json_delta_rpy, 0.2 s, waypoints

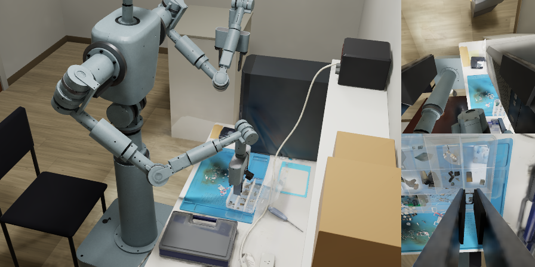R 486 -90 69, -1 1 -100, -1 -100 -1, 10. L 267 484 312, -3 -2 -100, 100 -3 -3, 88. Camera 836 -1473 1315, -28 77 -56, 94 34 0

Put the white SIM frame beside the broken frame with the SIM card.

{"right": {"position": {"x": 15.1, "y": -10.7, "z": -10.6}, "rotation": {"roll": -0.5, "pitch": 0.0, "yaw": 0.9}, "grip": 0.06}, "left": {"position": {"x": -0.1, "y": 0.1, "z": -0.2}}}
